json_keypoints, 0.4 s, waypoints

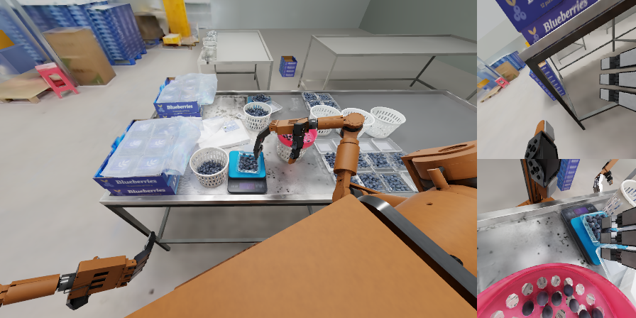R 436 -414 141, -61 8 -79, -79 4 61, 112, tips -129 -32 146, -221 -158 111, -198 -190 108, -171 -217 97. L 451 383 -80, 91 30 -27, 31 -95 0, 121, tips -132 38 143, -216 178 107, -192 209 104, -161 233 94. Base. Head -26 49. Camera 81 -24 676, 60 -29 -75, -43 -90 0
{"right": {"points": [508.7, -424.0, 235.8, 488.3, -416.3, 100.5, 383.6, -411.6, 181.2], "thumb": [-129.4, -31.9, 146.3], "index": [-221.4, -158.4, 111.0], "middle": [-198.4, -190.4, 107.7], "ring": [-171.0, -216.8, 97.1]}, "left": {"points": [341.0, 347.3, -46.8, 472.8, 316.5, -79.4, 428.5, 450.4, -79.9], "thumb": [-131.5, 37.6, 143.2], "index": [-216.1, 177.7, 106.8], "middle": [-191.7, 208.9, 104.2], "ring": [-161.1, 232.5, 93.5]}, "base": [0.0, 0.0, 0.000], "head": [-0.449, 0.849]}

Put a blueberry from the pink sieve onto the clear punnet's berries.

{"right": {"points": [506.1, -423.7, 220.8, 487.1, -415.2, 85.4, 381.9, -410.0, 164.7], "thumb": [-129.3, -32.2, 146.1], "index": [-220.7, -157.9, 110.9], "middle": [-197.6, -188.0, 100.4], "ring": [-170.4, -215.4, 93.5]}, "left": {"points": [340.9, 347.3, -47.0, 472.7, 316.5, -79.7, 428.4, 450.4, -80.2], "thumb": [-131.5, 37.5, 143.3], "index": [-215.7, 177.4, 107.2], "middle": [-191.3, 208.6, 104.6], "ring": [-160.3, 231.8, 94.4]}, "head": [-0.449, 0.847]}
